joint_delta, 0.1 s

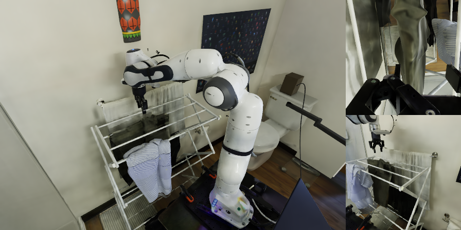R joints 18 2 -12 -106 -1 108 -68, 568 60 351, -1 -1 -100, -96 27 0, 64. Camera -177 556 964, 56 -57 -60, -71 -70 0

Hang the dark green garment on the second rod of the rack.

R502527505523517507471499
